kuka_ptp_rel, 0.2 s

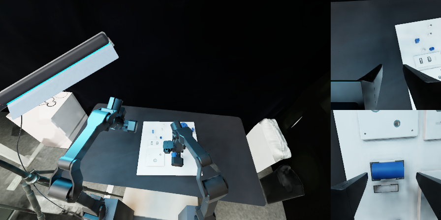R joints 21 103 76 -59 -7 -69, 310 -108 66, 1 14 -99, 100 1 1, 75. L joints -9 93 92 -61 -1 -3, 386 189 212, 46 -6 -89, -11 -99 1, 32. Camera -44 -67 861, 66 4 -75, 7 -100 1

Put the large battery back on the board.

R: PTP_REL {A1 0.15, A2 0.12, A3 -0.38, A4 -0.06, A5 -0.40, A6 -1.75}
R: GRIP(75.8)
L: GRIP(31.9)
